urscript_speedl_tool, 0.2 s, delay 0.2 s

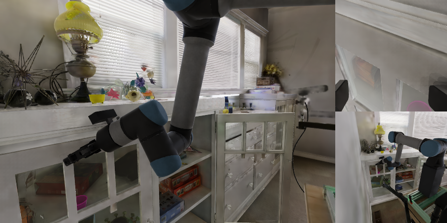R -278 184 483, -86 47 18, 21 1 98, 85. Camera 421, 0 11 99, 100 2 0

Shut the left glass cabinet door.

speedl(in_tool([0.001, 0.003, -0.001, 0.00, 0.00, 0.00]), a=5)
rq_move(0)
